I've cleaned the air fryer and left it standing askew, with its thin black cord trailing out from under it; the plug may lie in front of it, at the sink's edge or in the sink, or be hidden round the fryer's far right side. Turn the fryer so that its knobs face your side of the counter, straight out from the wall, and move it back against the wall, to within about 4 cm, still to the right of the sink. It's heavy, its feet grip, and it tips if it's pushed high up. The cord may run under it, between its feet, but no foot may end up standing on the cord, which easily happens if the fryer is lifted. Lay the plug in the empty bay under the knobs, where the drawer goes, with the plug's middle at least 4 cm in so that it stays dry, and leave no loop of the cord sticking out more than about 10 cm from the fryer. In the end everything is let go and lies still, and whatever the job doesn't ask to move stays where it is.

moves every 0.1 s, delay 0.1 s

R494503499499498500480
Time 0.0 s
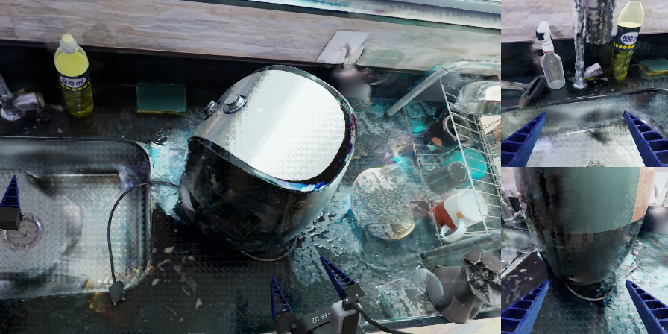C563 R572686284464525590593500537104e600626167 L434691318505528596600499495104e434683187

R489506499498497499480
R477512498497494498468
R468516497497491498477
R459519496495488498477
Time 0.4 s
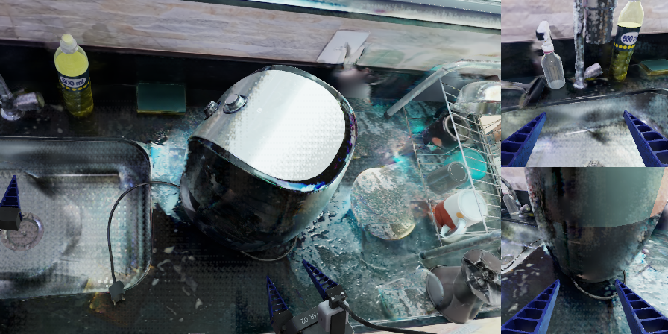C563 R564691283458529586590499545065e604627171 L434691318505528596600499495104e434683187

R453522496494487497487
R449518500493487496491
R449515503492488495500
R447510507493489494500
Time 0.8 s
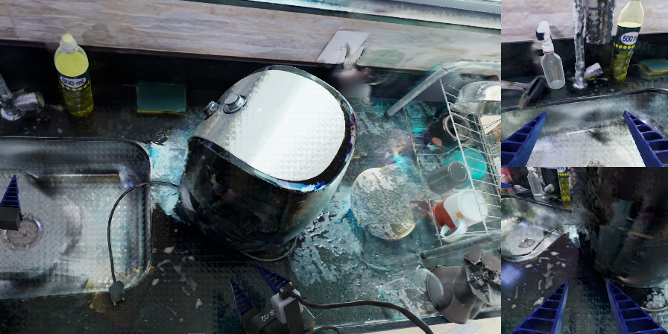C563 R544700283446542573580499560051e613633187 L434691318505528596600499495104e434683187

R447507510492491493500
R446504512491491493500
R445502514492490493500
R449501514492492492500
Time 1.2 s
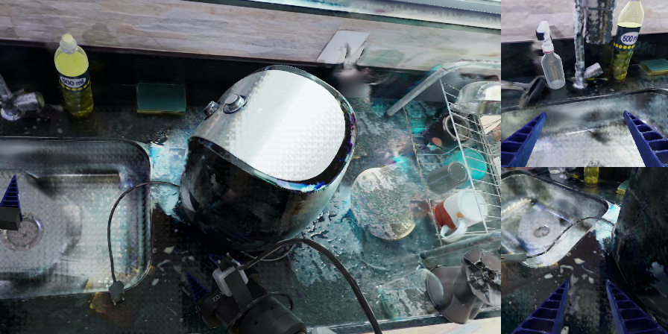C563 R524704288444557559573500569051e616645215 L434691318505528596600499495104e434683187

R451500513492495492500
R459499512491499493500
R467500511490503494500
R476499510491508494495
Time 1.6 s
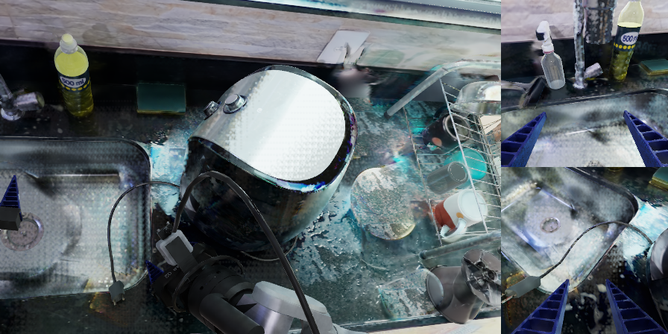C563 R507705292450571549572503569051e601661240 L434691318505528596600499495104e434683187

R481499507490510494495
R484500506489511494500
R485500508490512494500
R485500507490512494500
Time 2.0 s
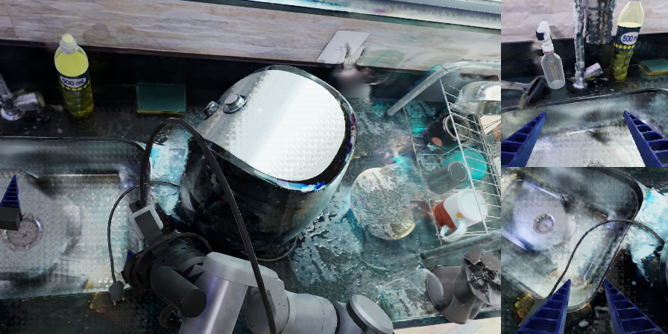C563 R501706295465583544583505555046e582668256 L434691318505528596600499495104e434683187

R485500506489512494500e459490534
R486500507489513494500e463483534
R487500509490512493500
R486500506490512493500
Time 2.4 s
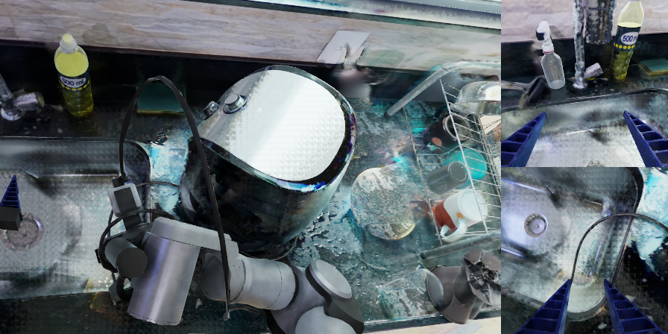C563 R495706297480592535592505538046e565664268 L434691318505528596600499495104e434683187

R486500507490513493500e471469530
R489500508491510494500
R490500507492509495500
R493500503494507496500e485482512
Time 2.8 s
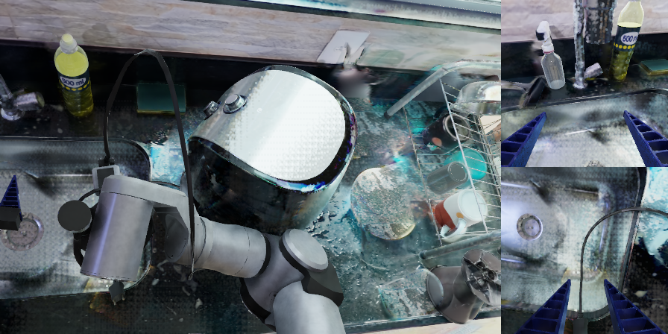C563 R490706299493597523598502522046e554655276 L434691318505528596600499495104e434683187

R495499503497505497500e492482511
R499500503499503498500
R501500502
hold
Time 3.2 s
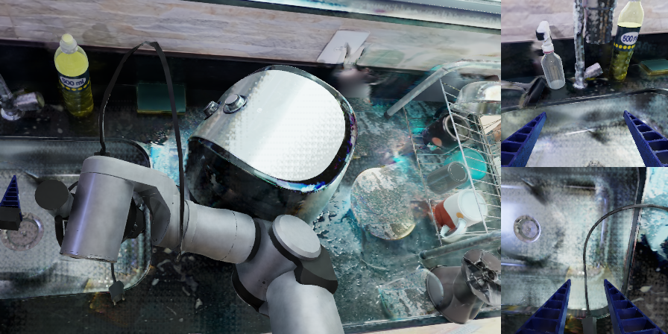C563 R488706299496598521598500518046e550651279 L434691318505528596600499495104e434683187

hold
R500504501498500500500
R500507502496500500500
R499513503492501500494e500490506
R498518503489501500494e497487507
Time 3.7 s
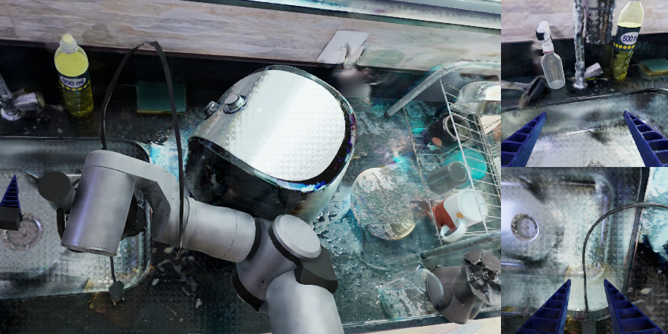C563 R487709299495599513598502518044e549650279 L434691318505528596600499495104e434683187

R502523508488502498494
R500527506485502498500
R498526503486502499500
R500523503489503499500e482491501
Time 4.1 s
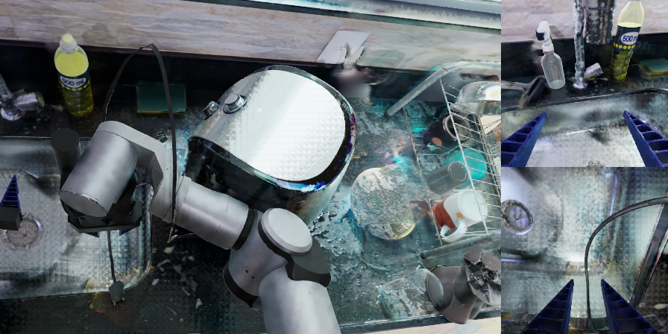C563 R487719301498600494599503516038e544647280 L434691318505528596600499495104e434683187

R500521500492502499494e485491501
R502520501495501498494
R500517498496500499500
R500514498497500499500
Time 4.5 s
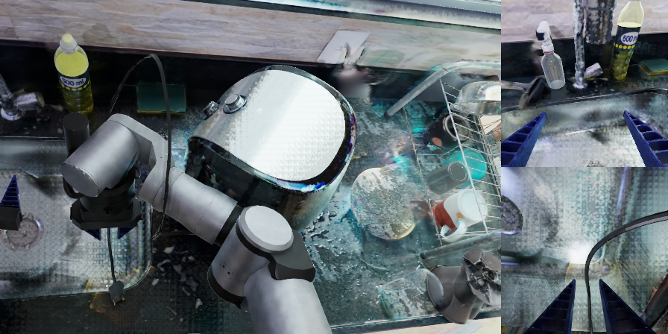C563 R487728301498599485599504515033e538646279 L434691318505528596600499495104e434683187

R500510498
R500507498
R500503499
R500502499e499496502
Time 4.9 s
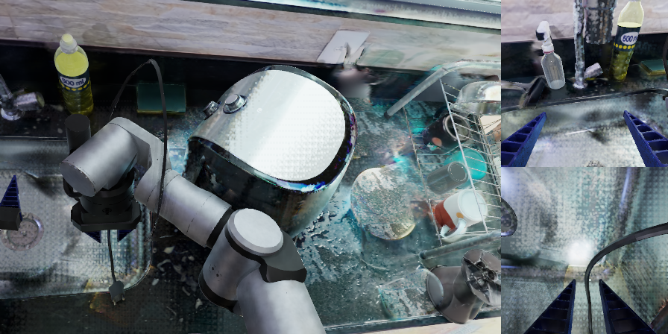C563 R487730300499599483599504514033e536646278 L434691318505528596600499495104e434683187

Re499495502
R503500503
hold
hold
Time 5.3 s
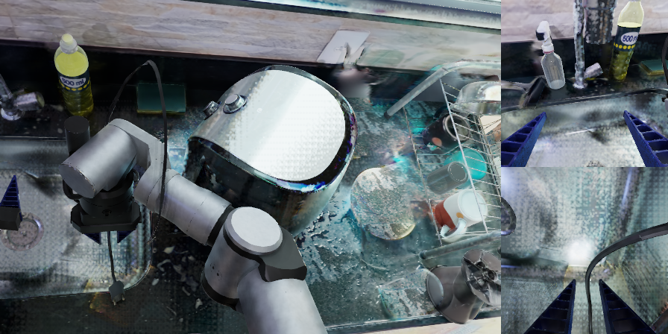C563 R487731300499599483599504515033e536645279 L434691318505528596600499495104e434683187

hold
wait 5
R499500500499500500468
R499500500499500500468
R499500499500500500482
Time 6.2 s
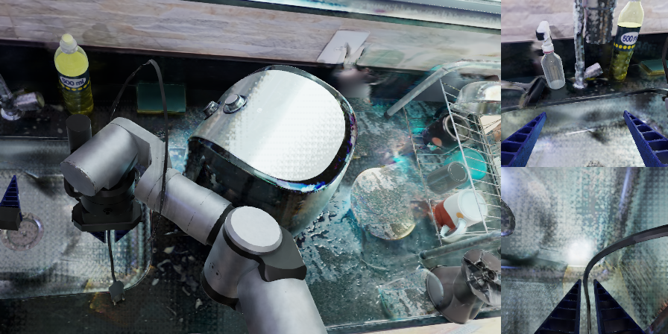C563 R487731300499599483599503514005e535645279 L434691318505528596600499495104e434683187

hold
hold
hold
hold
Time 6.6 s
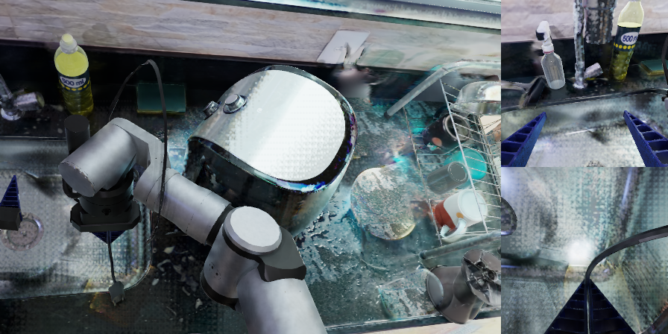C563 R487730300499599483599503515005e535645279 L434691318505528596600499495104e434683187

hold
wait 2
R500497500
R500493501
R500486501501499500496
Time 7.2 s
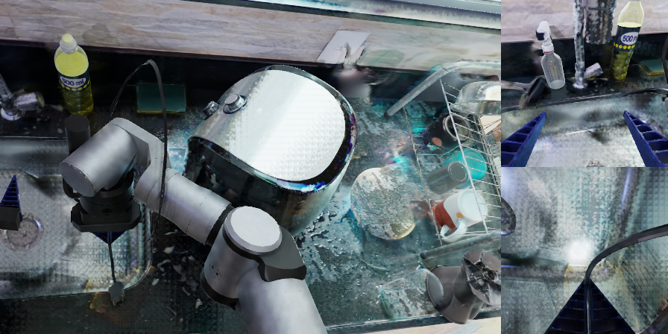C563 R487730300499599483599503515005e536645279 L434691318505528596600499495104e434683187

R499480502502499499496
R498475504503497499496
R499472506504496498496
R501473511506494497496e500477508
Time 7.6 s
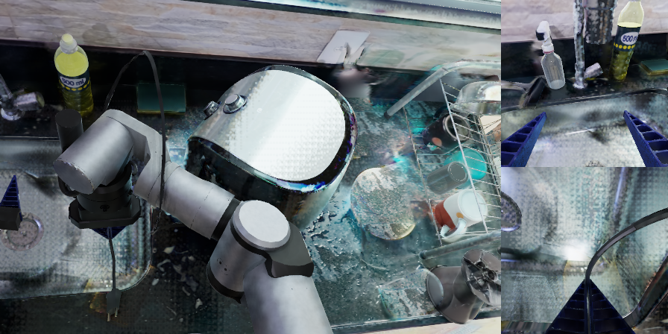C563 R488721302503599487598500518005e537640281 L434691318505528596600499495104e434683187

R501475515508492496496e497475508
R504477522512490493496
R504479523513489492496
R504480523513488492496
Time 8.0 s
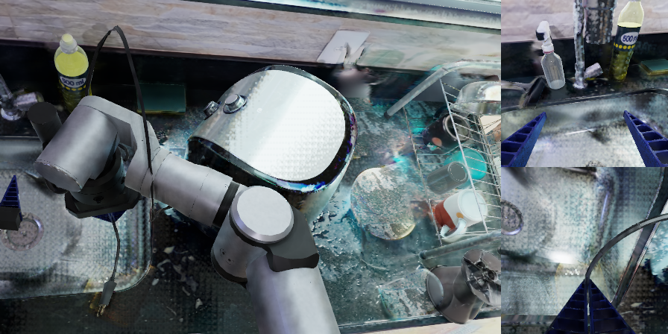C563 R489711310512599502595488530005e535632283 L434691318505528596600499495104e434683187

R503480523513487492496
R503482524513487492496e493479501
R502485523513488493496e494480501
R503489522512489493496
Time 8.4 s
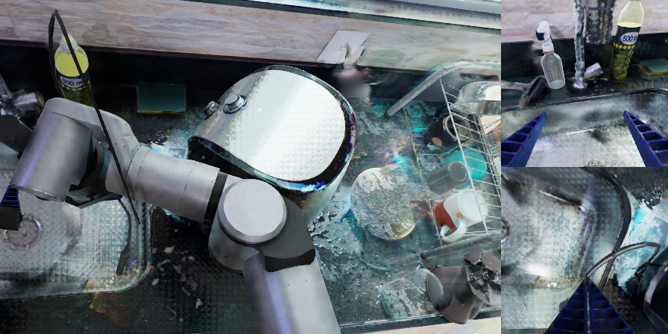C563 R490705319520595524586471543005e532626283 L434691318505528596600499495104e434683187

R503492519510491494496
R500495513507493496496
R499496508505495497496
R499498504503498499496
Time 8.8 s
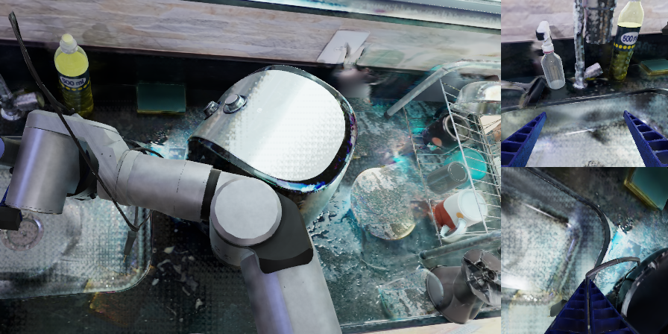C563 R491702325523590536579461547005e531623283 L434691318505528596600499495104e434683187

R499499501
Re498495500
Re498495500
R500498502
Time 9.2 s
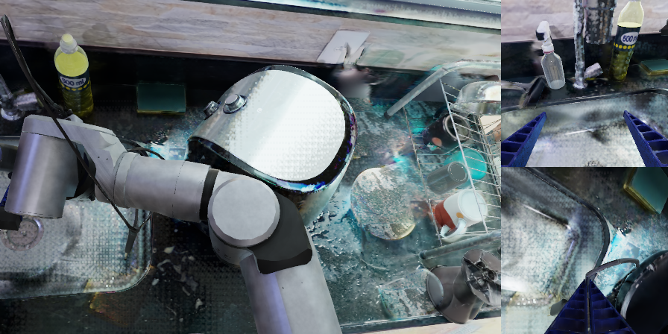C563 R491703325523590537579460548005e531623283 L434691318505528596600499495104e434683187

hold
hold
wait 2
R500495500500498498496
R500491501501497497496
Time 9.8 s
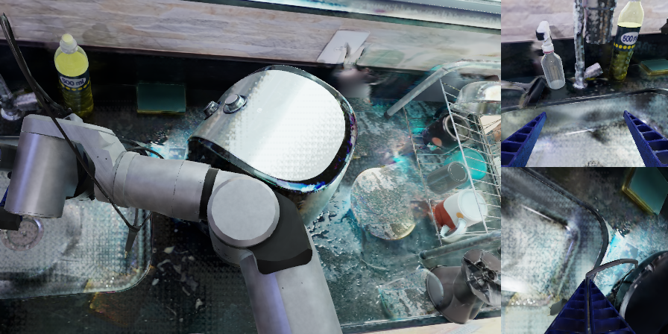C563 R491702326523590537578460548005e530621283 L434691318505528596600499495104e434683187

R500483502503494495496
R500477502503491492496
R499471504504488490496
R499468504505487490496
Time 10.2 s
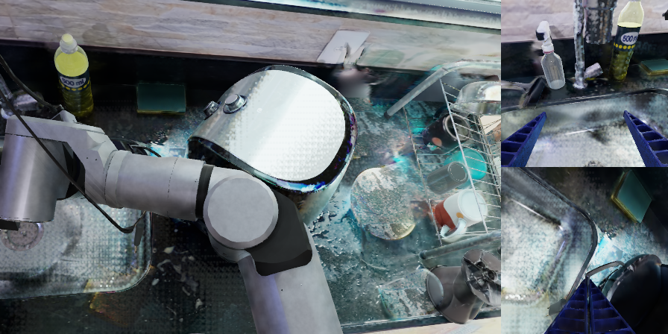C563 R492693327528585544567450554005e528616283 L434691318505528596600499495104e434683187

R499471505506486489496e493475496
R500475507507486489496e492475495
R501481510507486489496
R501488510506486489496
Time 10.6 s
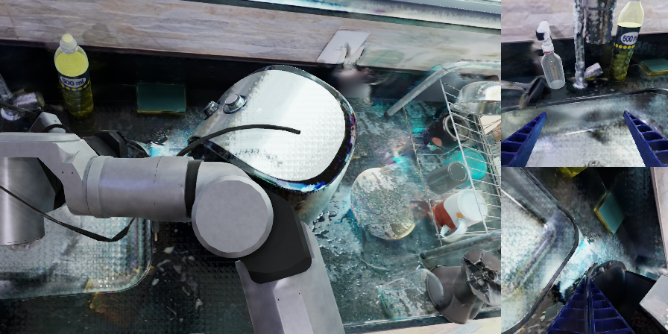C563 R493683329532577556547436561005e526609281 L434691318505528596600499495104e434683187

R501490511506486489496
R500491510506486489496
R500492510507486490496
R499492510507486490496
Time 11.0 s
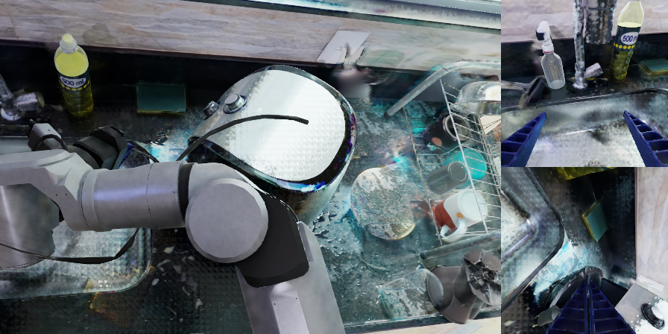C563 R494680333531567568524425562005e525607281 L434691318505528596600499495104e434683187

R500493512508486490496
R500495514509486491496
R501498516510486493496
R502500518511486494496
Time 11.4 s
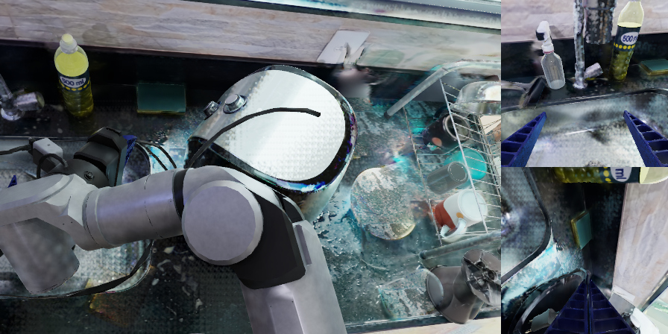C563 R495680338524554580502417556005e527608282 L434691318505528596600499495104e434683187

R502501517510487496496e514513508
R502503514509489497496e517517509
R502503510506493498496
R500502507504495498496
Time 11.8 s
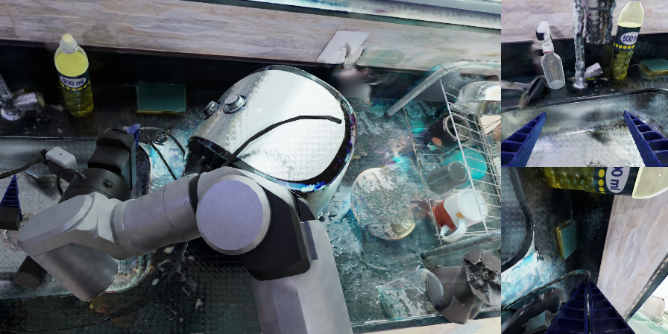C563 R496681343514543589489411545005e531611284 L434691318505528596600499495104e434683187

R500498505503497500496
R499498502e506505502
R499498502e504505502
R498498501
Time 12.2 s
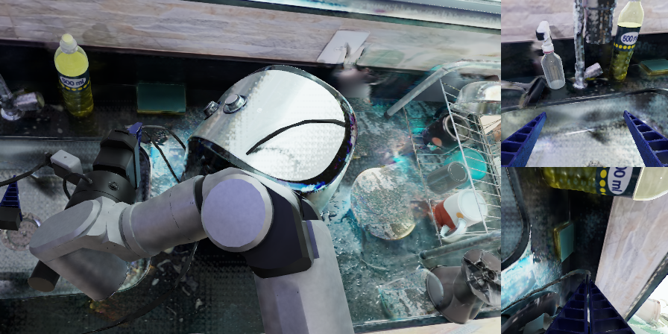C563 R496682344512542590488410543005e532613284 L434691318505528596600499495104e434683187

R498497501
R498497501
R498497501
R498497501
R499498501
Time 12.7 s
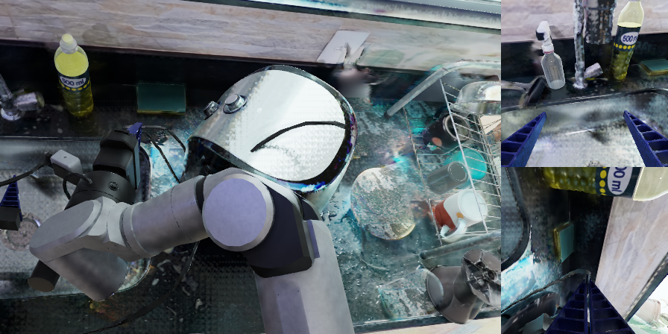C563 R496681344512541590488410542005e533613284 L434691318505528596600499495104e434683187

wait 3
R500502500
R500504500
R501510499500501501496
R502516498e505521502
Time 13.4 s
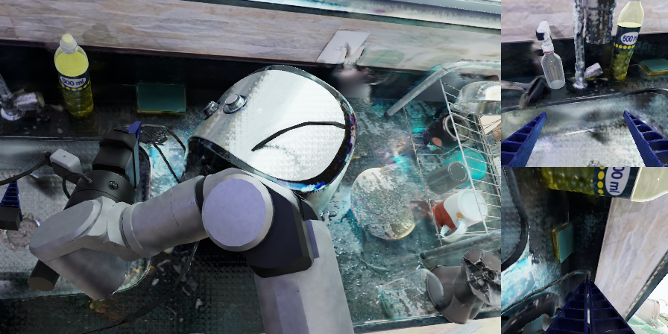C563 R496682344511540591489410542005e533615284 L434691318505528596600499495104e434683187

R503520498499501501496e507526502
R505525497498502502496
R504522498499502502496
R502520497
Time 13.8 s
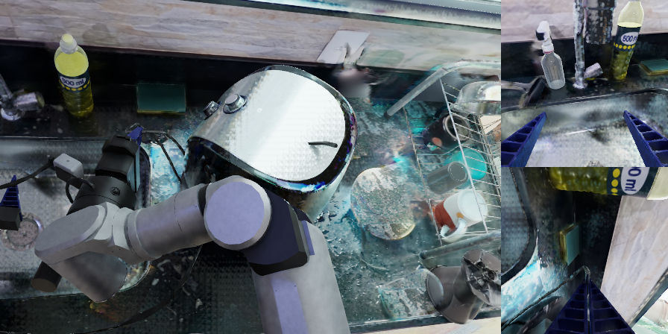C563 R496689344512540591492409541005e534623285 L434691318505528596600499495104e434683187

R502515497e506519499
R502512497499500501496e508519500
R504510497
R503505498
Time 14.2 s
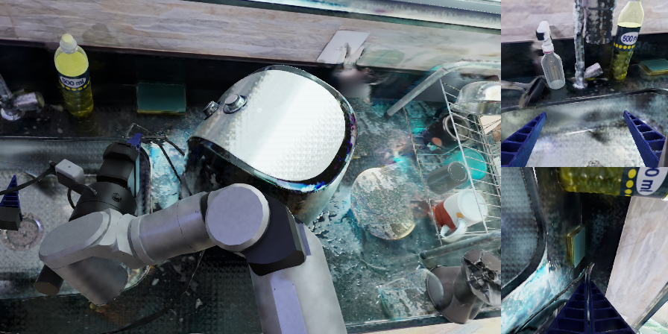C563 R497693344511541591493409541005e536628284 L434691318505528596600499495104e434683187

R501504498
R501504498
R501504498
R501504498
R500503498
R500502499
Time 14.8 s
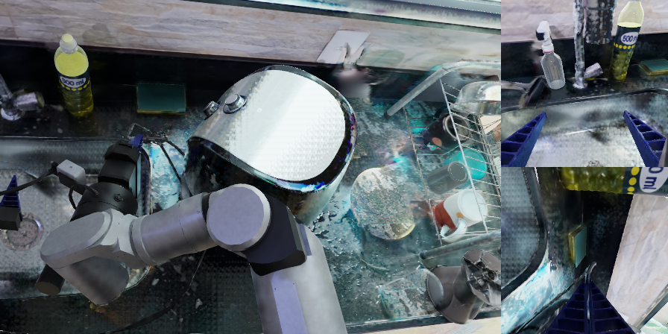C563 R497693344512541590493410542005e537630284 L434691318505528596600499495104e434683187

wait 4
Re507513499
Re515526498
R503501500e517531496
Re516533493
R503500500e517537490
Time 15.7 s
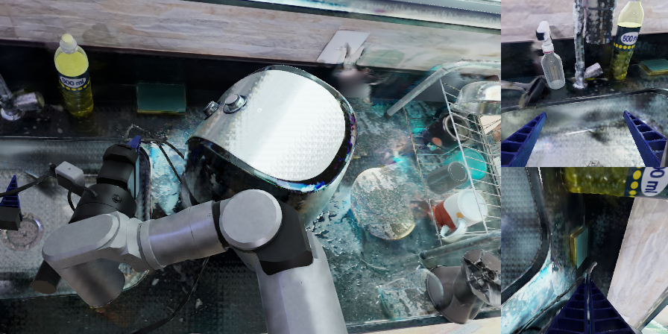C563 R496694343510541590493410542005e541638283 L434691318505528596600499495104e434683187

R505499501e517541486
R507498502e515543482
R508499502e513543479
R508499501e510543475
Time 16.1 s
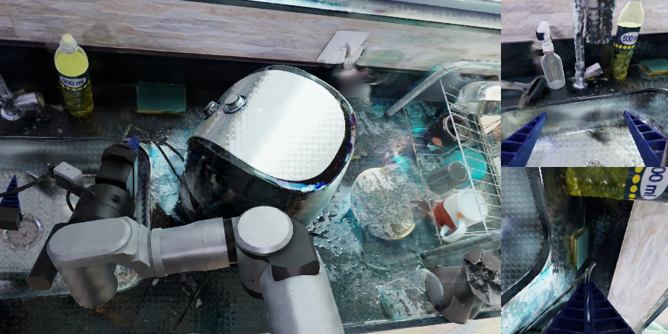C563 R495694343510542590493410542005e545650278 L434691318505528596600499495104e434683187

R509499502501503499496e508542472
R510499503501503499496e505541470
R511499503500502498496e502539467
R512499503500503498496
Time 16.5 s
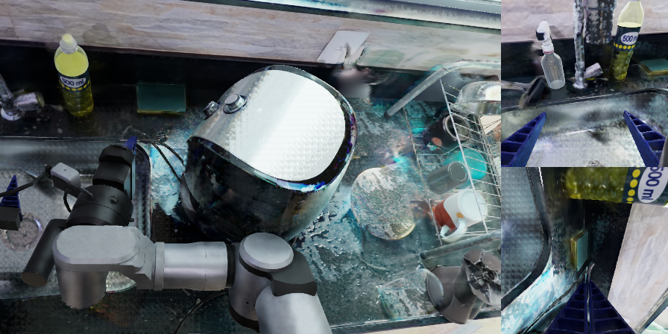C563 R494694343509542590493410542005e547660272 L434691318505528596600499495104e434683187

R511500502501503499496
R509498503501502498496
R507499502
R503498501
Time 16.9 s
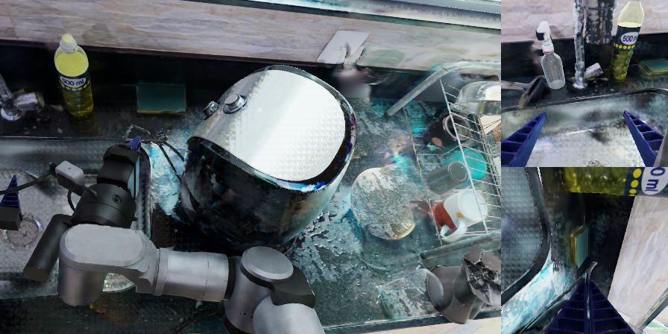C563 R497694343512542590494410543005e547664268 L434691318505528596600499495104e434683187

R502499501
hold
hold
hold
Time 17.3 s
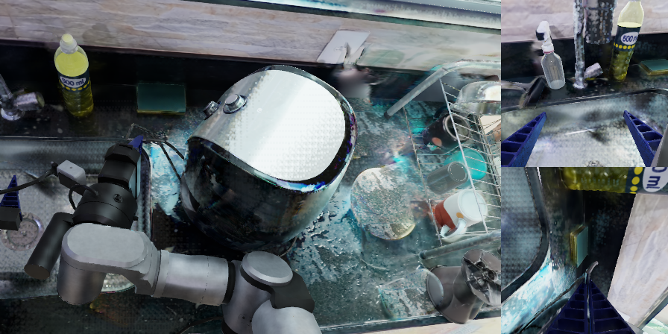C563 R497694344512541590494410542005e547666267 L434691318505528596600499495104e434683187

hold
hold
R502500498
R505501497501500500496
R511503494502500501496
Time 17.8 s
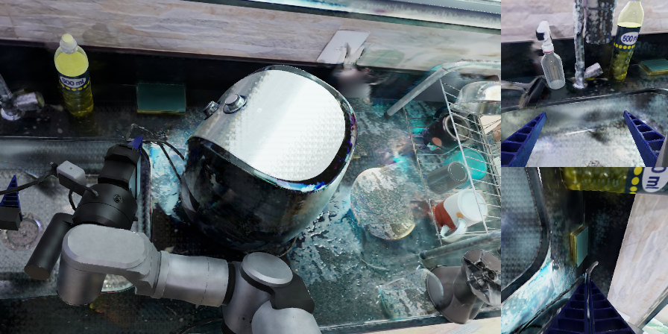C563 R497694343512541591494409542005e548666266 L434691318505528596600499495104e434683187

R516505491
R519506487502500502496
R522506486502500502496
R523509485502500502496
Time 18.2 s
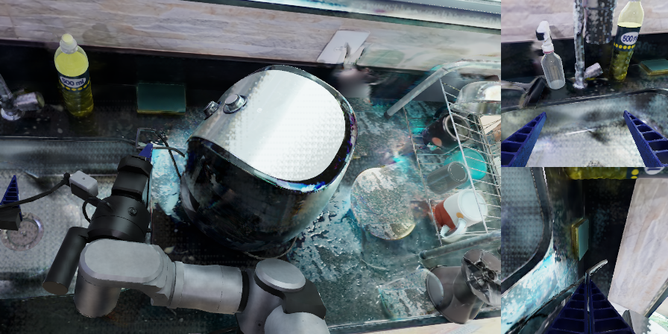C563 R504695339510538592496408539005e556669263 L434691318505528596600499495104e434683187

R523507485502501502496e523513482
R522508485501500501496e521513479
R521508487501501502496
R519506489
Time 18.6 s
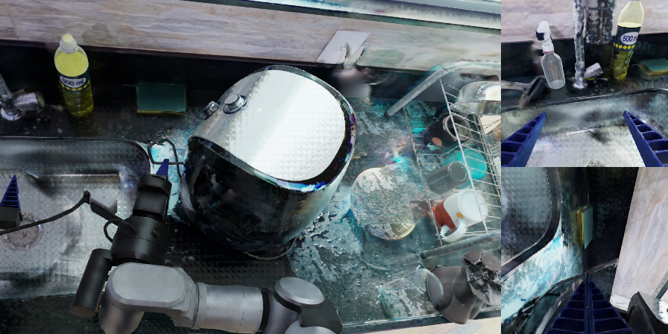C563 R512697333509535593499406535005e564673257 L434691318505528596600499495104e434683187

R515505489
R514504490e511509482
R512504492e509510479
R509505494
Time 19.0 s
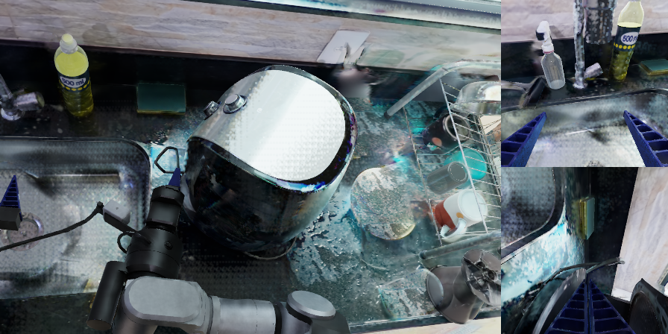C563 R517699330509535593499406535005e569675253 L434691318505528596600499495104e434683187

R506502496
R505501498
R504502499e502503493
R503502499e501503494
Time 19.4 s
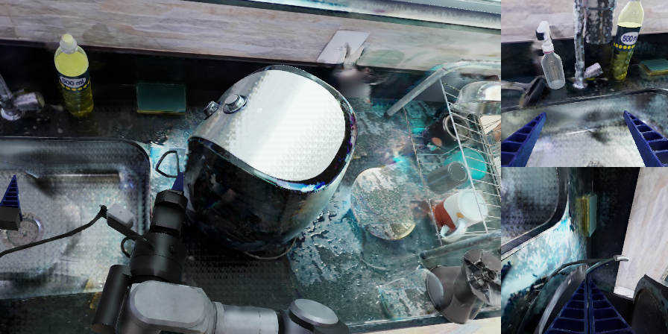C563 R518699329509535593499406535005e570676250 L434691318505528596600499495104e434683187

R502502499
R502501500
R502501500
R502501500
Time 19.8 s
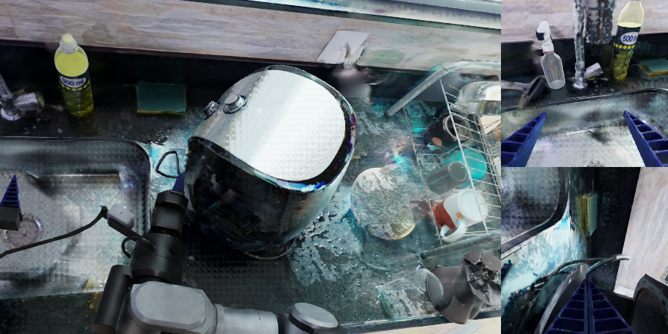C563 R518699329509535593500407535005e570677248 L434691318505528596600499495104e434683187

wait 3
R501501500500500500507
hold
hold
Re498506489
R500502500500500500509e498507487
R499502499
R499500500
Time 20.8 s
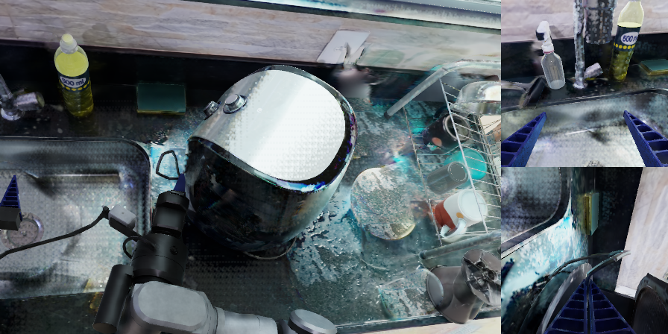C563 R519700329510536593500407536006e569678247 L434691318505528596600499495104e434683187

hold
R499501500500499500514
Re498506488
R499500497500499500496e498507485
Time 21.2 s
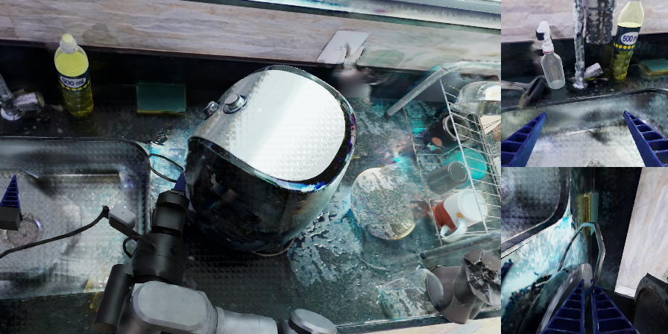C563 R518699329509535593499406535018e570678246 L434691318505528596600499495104e434683187

R500500494500499501492
R499496492502498500500
R499495489503497500500
R498496487502496501500
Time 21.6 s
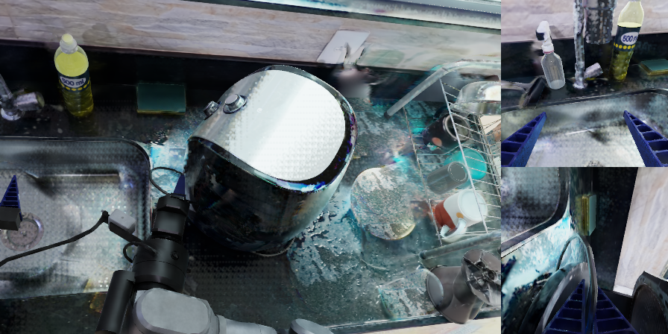C563 R518698326507533594499406533009e571680242 L434691318505528596600499495104e434683187

R498495487502496500500
R498495490502497500500e504504485
R499497493e502504485
R500499497
